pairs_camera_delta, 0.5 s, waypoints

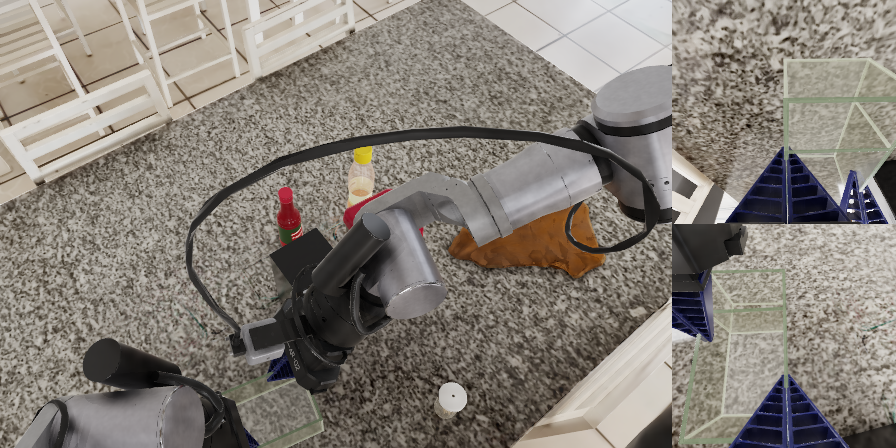R -88 208 709, -58 63 51, -40 -77 50, 3. L -103 287 655, 22 45 87, -41 -77 50, 3. Camera 770, 0 -55 -84

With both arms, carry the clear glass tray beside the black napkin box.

R: position x=+0 y=-7 z=-11 rotation rx=-0.2 ry=+0.4 rz=-0.3 grip=+21 | L: position x=+2 y=+1 z=+1 rotation rx=-0.1 ry=+0.2 rz=-0.1 grip=-3
